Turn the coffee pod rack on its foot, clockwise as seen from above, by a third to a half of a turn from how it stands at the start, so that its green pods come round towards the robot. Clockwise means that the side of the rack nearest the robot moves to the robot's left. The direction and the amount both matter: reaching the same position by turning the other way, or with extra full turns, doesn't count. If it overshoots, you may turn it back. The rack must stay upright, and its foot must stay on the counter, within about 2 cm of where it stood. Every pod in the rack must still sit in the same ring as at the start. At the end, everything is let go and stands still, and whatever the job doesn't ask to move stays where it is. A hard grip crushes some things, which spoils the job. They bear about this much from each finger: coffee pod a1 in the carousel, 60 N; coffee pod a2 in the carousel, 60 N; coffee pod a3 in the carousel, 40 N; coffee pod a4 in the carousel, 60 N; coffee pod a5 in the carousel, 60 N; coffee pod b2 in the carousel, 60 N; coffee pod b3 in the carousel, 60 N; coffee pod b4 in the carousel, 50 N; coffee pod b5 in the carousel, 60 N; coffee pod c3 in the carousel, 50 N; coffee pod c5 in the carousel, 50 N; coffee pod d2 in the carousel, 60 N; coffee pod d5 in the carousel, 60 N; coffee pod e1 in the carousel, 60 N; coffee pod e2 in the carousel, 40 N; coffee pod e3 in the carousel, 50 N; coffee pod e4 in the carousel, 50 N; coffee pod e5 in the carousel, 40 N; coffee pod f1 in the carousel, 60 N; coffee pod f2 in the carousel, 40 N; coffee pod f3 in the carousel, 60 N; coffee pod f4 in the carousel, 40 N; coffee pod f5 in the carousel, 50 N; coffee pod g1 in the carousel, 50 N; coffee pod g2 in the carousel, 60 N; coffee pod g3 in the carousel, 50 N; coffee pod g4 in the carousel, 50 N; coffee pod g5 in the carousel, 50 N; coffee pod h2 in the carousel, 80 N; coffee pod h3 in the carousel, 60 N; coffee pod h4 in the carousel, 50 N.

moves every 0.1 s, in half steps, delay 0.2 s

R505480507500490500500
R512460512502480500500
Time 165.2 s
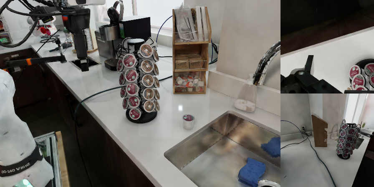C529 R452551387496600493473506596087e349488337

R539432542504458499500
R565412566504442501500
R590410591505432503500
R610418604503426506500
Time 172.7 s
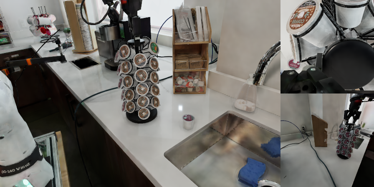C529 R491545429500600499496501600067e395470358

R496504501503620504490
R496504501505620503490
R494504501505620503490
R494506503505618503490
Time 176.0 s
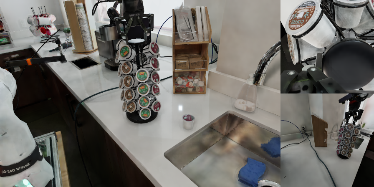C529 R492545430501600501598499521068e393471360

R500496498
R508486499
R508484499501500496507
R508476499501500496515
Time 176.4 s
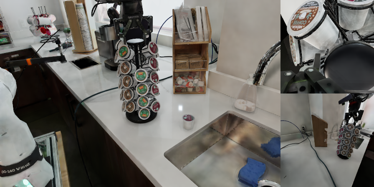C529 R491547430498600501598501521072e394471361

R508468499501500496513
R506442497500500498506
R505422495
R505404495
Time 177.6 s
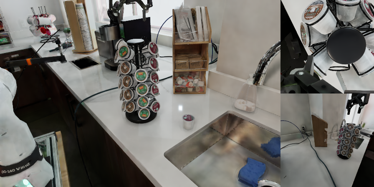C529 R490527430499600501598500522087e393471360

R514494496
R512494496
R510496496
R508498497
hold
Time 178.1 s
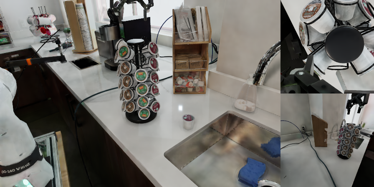C529 R491527430499600501598501521087e394471361

hold
hold
hold
hold
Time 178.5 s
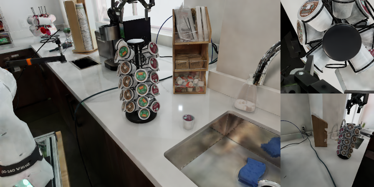C529 R492527430499600501598500521087e395471361

hold
hold
hold
hold
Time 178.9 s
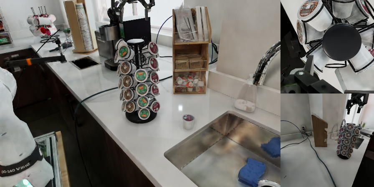C529 R492526430499600501598500521087e395471361

hold
hold
hold
hold
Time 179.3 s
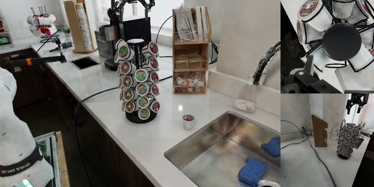C529 R492526430499600501598500521087e395471361

hold
hold
hold
hold
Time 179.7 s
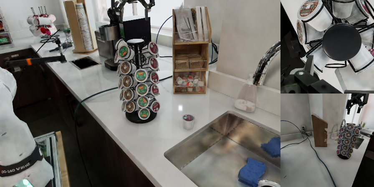C529 R492526430499600501598500521087e395471361

done
